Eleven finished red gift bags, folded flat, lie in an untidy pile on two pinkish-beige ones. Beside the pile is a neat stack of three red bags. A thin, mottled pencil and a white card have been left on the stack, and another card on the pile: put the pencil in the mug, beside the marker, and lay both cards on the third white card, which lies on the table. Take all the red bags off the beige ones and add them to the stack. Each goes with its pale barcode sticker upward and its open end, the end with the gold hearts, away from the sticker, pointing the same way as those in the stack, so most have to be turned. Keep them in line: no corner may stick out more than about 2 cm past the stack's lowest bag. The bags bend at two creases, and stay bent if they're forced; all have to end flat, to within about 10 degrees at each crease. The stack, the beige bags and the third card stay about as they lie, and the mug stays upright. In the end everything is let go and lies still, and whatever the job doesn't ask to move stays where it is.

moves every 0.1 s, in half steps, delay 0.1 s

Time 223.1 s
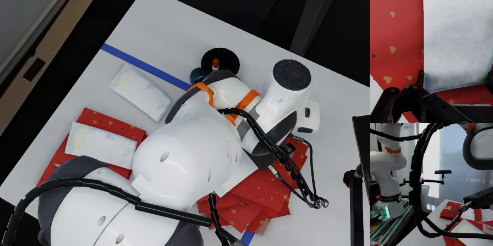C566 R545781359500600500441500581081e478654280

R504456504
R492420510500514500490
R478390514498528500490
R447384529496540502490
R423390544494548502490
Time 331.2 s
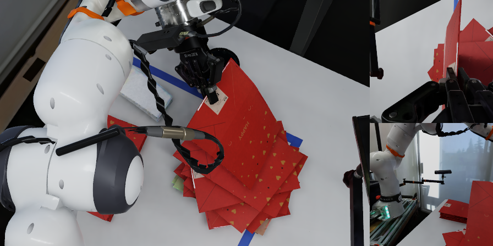C566 R512740368535563430436570531010e456670306

R492482492494498500491
R494488496
R496492498
R498494500
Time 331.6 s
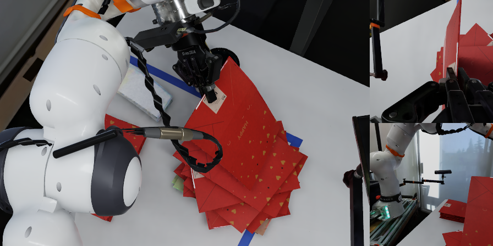C566 R511737367535561429436571529010e456669305

R502496502
hold
hold
hold
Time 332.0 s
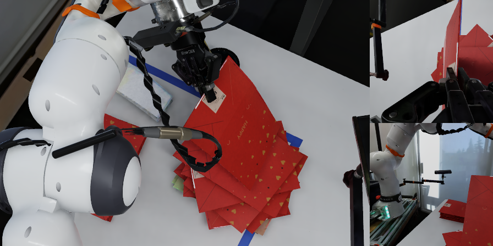C566 R511736367535561429436571529010e455669305

hold
hold
hold
hold
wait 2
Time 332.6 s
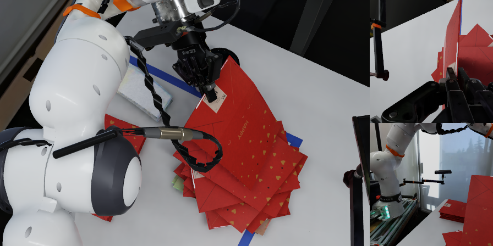C566 R511736367535561429436571529010e455669305

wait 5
R476492494500484500491
R452480487500468500491
R428478477502454500491
R409478468504446500491
R403482456506442502491
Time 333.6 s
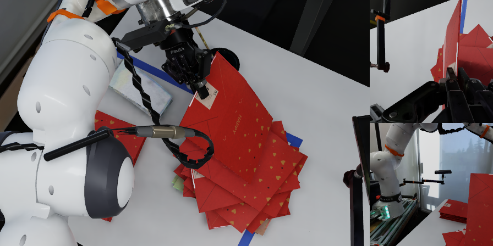C566 R505735368544560433433571520010e452665302

R405488446506442504491
R411496442504442504491
R415502440504442504491
R419508442504440504491
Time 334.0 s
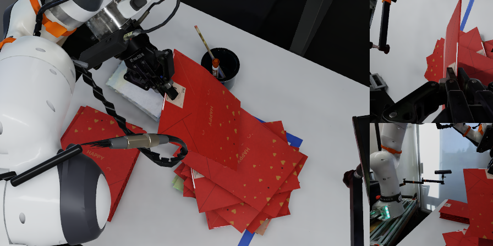C566 R490732365560560448430571501010e447654288

R419512444506440504491
R419514444506440504491
R419514446504440504491
R419516448504440504491
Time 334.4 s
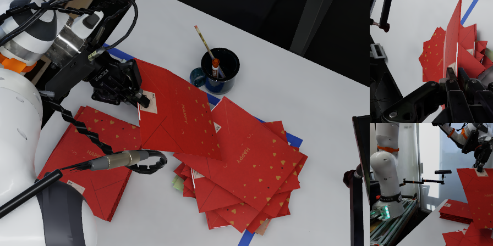C566 R476732361572561467432571482010e445646274

R419516450504442504491
R419520452504442506491
R421522452504442506491
R421524454504442506491
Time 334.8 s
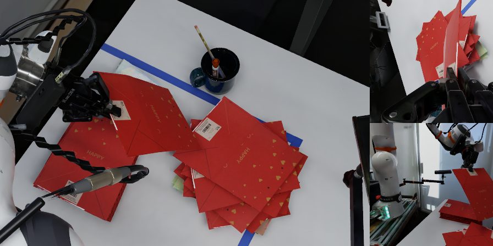C566 R460735356579561491441571462010e445642261

R423526454504440506491
R423532456502440506491
R425536455502442506491
R429546457502442506491
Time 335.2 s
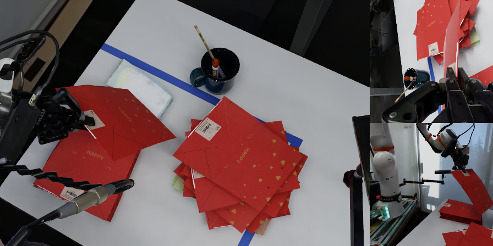C566 R449738353578561511451571449010e446640252

R431552461502442506491
R447556465502448506491
R461558469500454506491
R479550474500464506491
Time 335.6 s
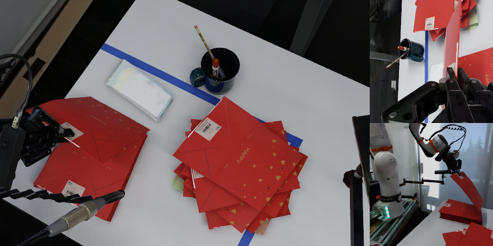C566 R437746350571562533468571437010e447639246

R492544480500470506491
R496558478502480506491
R498574476502488508491
R500576476502496508491
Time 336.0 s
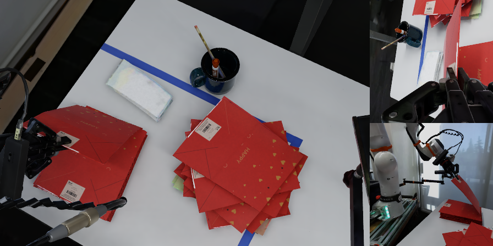C566 R435753348567562541477570433010e447639245

R493582462502498508491
R485586450502500506491
R483572450502500506491
R481576446
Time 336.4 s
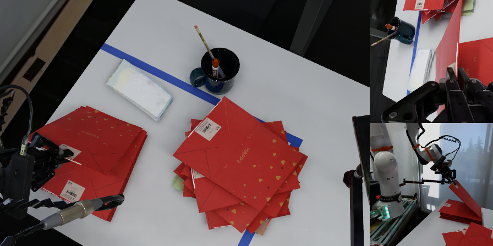C566 R435762344566562542477570432010e446640248

R479580444
R483572452502500506491
R483580452502500504516
R485586452502500504516
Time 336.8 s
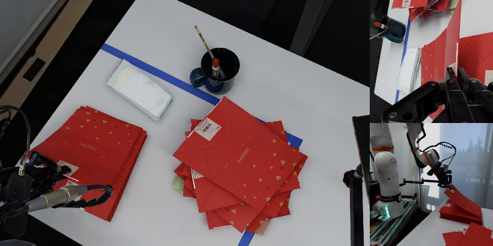C566 R432771338567561542478570432010e442641253

R489572460502502504515
R493582472502502504513
R498590486502502506506
R498578494502502506500
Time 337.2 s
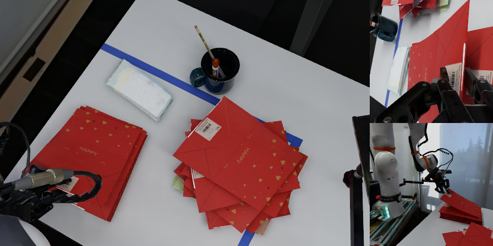C566 R431781334567560543480571432030e437642260

R502576506500504506505
R508570516500504506505
R510552518500504506510
R510536512500506506506
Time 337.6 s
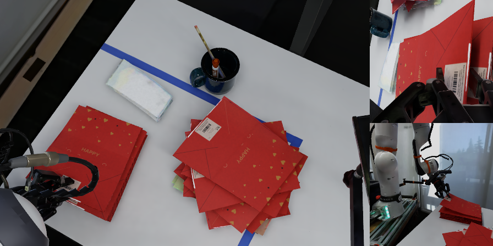C566 R431789336567560544481571432038e433646269

R504522498500506508516
R498512488500504508512
R493504470502504508514
R489500456502504508505
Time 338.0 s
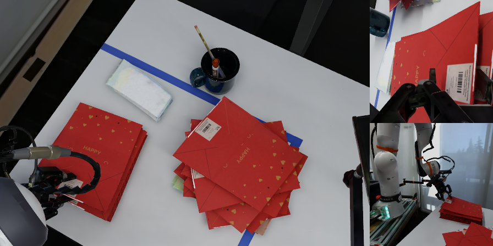C566 R431792337567560543481571432056e432647272

R487480442502504508505
R487458432500506506500
R493414438502506506500
R499376446
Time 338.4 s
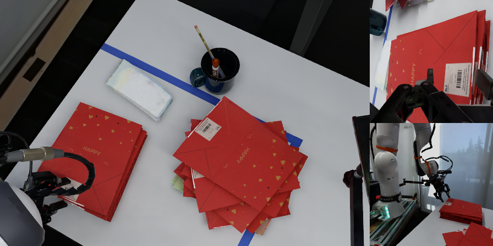C566 R428791333566561543480570432061e432646269

R509392460
R515422466
R521460468
R521484468
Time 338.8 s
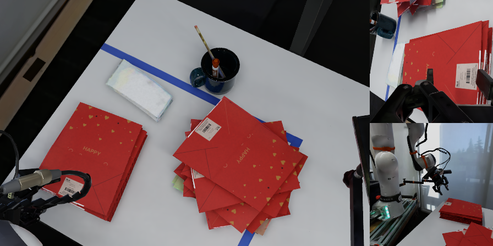C566 R426778331566561544479571433061e438642256

R517496470
R513498474
R510494480
R506492488
